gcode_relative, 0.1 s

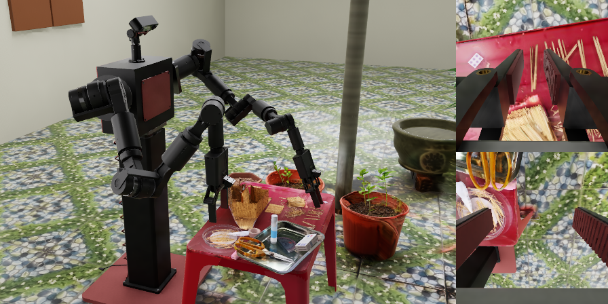R 451 -426 183, 2 2 -100, -2 -100 -2, 86. L 688 84 32, 39 -6 -92, -16 -99 0, 23. Camera 939 -1676 886, -32 88 -34, 94 34 0

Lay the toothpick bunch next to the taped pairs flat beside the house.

T2 G91 G1 X-0.1 Y-0.5 Z-2.8 A0.0 B0.0 C0.0 S24.0
